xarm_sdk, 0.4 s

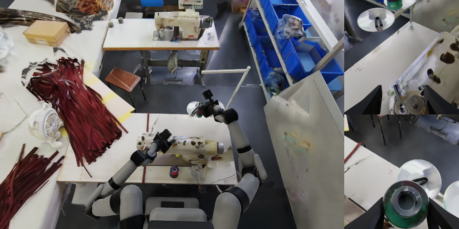R 606 -154 370, 62 41 -68, 54 -84 -1, 42. L 432 26 298, 59 -67 -44, -76 -64 -4, 44. Camera 29 39 1270, 50 -1 -87, 1 -100 2
right.set_servo_cartesian([606.1, -153.7, 370.2, -178.9, -47.5, 32.0])
right.set_gripper_position(398)
left.set_servo_cartesian([431.7, 26.3, 298.1, -174.3, -63.8, -55.0])
left.set_gripper_position(414)

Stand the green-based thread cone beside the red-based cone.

right.set_servo_cartesian([525.6, -72.9, 390.1, -180.0, -47.5, 56.1])
right.set_gripper_position(291)
left.set_servo_cartesian([393.0, 167.4, 302.5, -172.0, -62.6, -57.8])
left.set_gripper_position(417)
